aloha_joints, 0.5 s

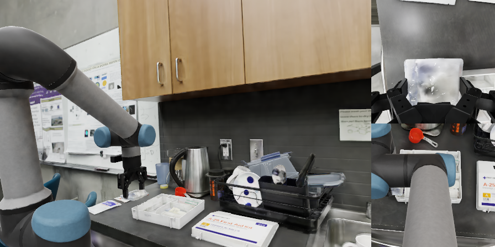R joints -172 -96 129 -124 -90 -84, 369 189 92, 3 1 -100, 100 5 3, 77. Camera -244 -557 379, 80 60 -1, 60 -80 -5
[-2.997, -1.677, 2.246, -2.170, -1.571, -1.472, 0.90]

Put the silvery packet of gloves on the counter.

[-2.805, -1.573, 2.308, -2.302, -1.570, -1.238, 0.71]
